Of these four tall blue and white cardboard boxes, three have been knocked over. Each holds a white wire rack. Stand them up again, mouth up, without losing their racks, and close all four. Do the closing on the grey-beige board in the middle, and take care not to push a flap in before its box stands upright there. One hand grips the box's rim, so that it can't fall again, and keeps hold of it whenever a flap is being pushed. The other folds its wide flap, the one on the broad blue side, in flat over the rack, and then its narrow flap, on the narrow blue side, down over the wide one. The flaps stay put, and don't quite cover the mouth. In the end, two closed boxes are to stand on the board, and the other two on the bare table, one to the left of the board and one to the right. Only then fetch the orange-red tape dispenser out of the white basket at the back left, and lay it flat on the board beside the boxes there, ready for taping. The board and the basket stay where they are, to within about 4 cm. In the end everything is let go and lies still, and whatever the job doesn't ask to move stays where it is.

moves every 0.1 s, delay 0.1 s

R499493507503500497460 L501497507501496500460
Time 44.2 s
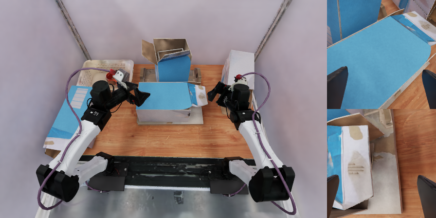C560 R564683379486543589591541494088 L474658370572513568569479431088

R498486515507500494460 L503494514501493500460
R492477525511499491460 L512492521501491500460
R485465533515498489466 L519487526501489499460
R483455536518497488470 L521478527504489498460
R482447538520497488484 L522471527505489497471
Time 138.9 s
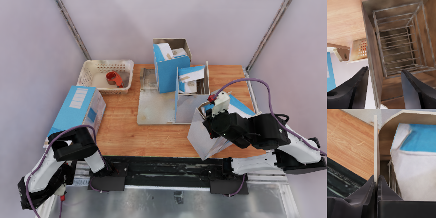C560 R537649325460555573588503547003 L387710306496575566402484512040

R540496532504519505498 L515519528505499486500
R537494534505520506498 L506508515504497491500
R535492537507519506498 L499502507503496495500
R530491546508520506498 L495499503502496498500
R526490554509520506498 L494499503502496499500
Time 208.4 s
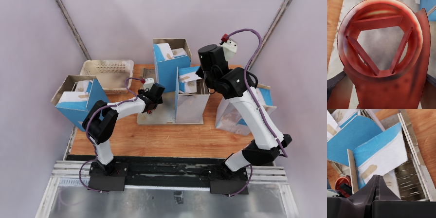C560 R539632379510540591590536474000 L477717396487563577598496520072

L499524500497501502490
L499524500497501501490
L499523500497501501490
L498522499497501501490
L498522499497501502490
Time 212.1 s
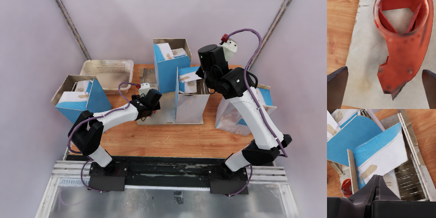C560 R539632379510540591590536474000 L471711381487564576598498519088

L487489475
L487489479
L489492483
L490493485
L491493485500499501500
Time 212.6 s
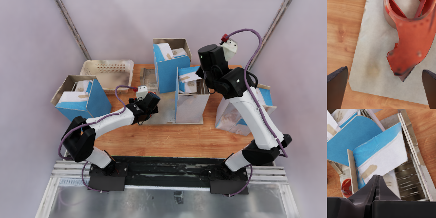C560 R539632379510540591590536474000 L469709375487564576598498519088

L491492484
L491491484
L492491487
L493494489
L493497491
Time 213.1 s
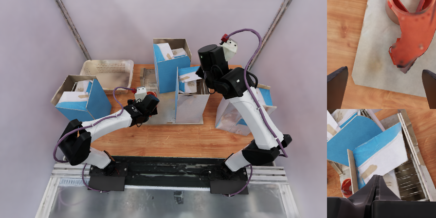C560 R539632379510540591590536474000 L468707372488563577598497518088

L493497492
L493497492
L493496492
L494497494
L496498496
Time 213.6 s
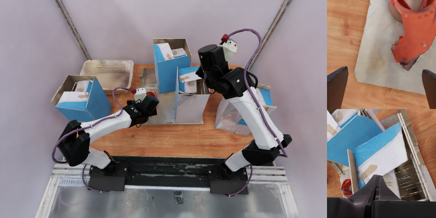C560 R539632379510540591590536474000 L467707371487563576598498519088

L498500498
hold
hold
hold
hold
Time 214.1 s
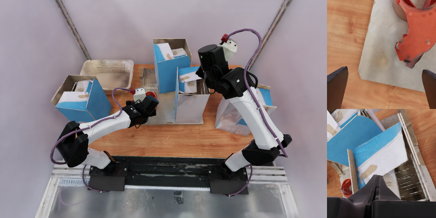C560 R539632379510540591590536474000 L466706370486564576598499520088

R500500500500500500540
R500500500500500500540
R500500500500500500540
R500500500500500500540
R500500500500500500540
R500500500500500500532
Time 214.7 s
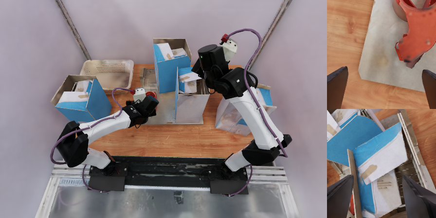C560 R539632379510540591590536474066 L466706370486564576598499520088

R500500500500500500511
R500500500500500500505
hold
hold
hold
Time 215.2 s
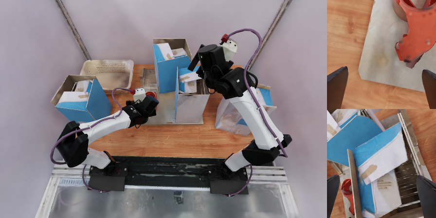C560 R539632379510540591590536474087 L466706370486564576598499520088

hold
hold
hold
hold
hold
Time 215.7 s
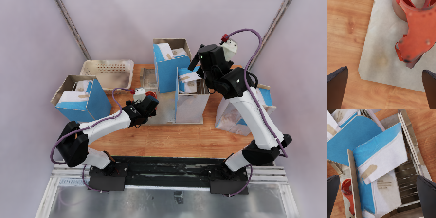C560 R539632379510540591590536474087 L466706370486563576598499520088

hold
hold
hold
hold
hold
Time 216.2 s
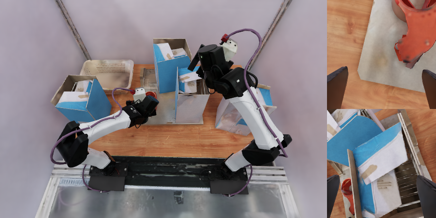C560 R539632379510540591590536474087 L466706370486563576598498520088

done
